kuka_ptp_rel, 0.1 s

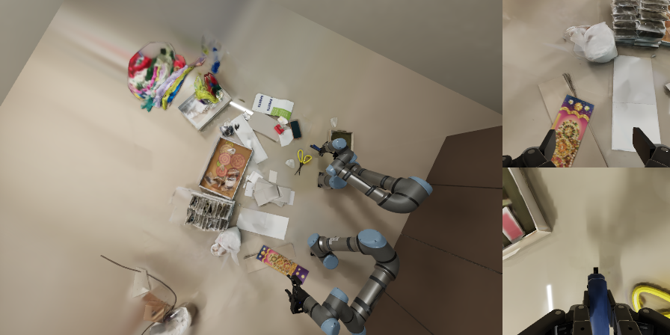R joints -127 -62 -148 -59 90 -195, 110 -558 78, 0 0 -100, 38 92 0, 21. L joints -45 -54 -110 -85 70 41, 378 364 423, 48 -1 -88, -1 -100 1, 88. Camera 680 -280 1434, 1 -4 -100, -99 -12 0

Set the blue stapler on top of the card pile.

R: PTP_REL {A1 6.86, A2 1.19, A3 -0.28, A4 -0.91, A5 -0.01, A6 5.94}
R: GRIP(0.0)
